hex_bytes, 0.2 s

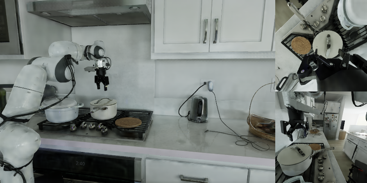R -262 208 1290, 2 100 2, -69 0 72, 87. Camera 470, 0 17 99, 100 0 0

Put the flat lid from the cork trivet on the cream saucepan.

7F08038008007FB807014
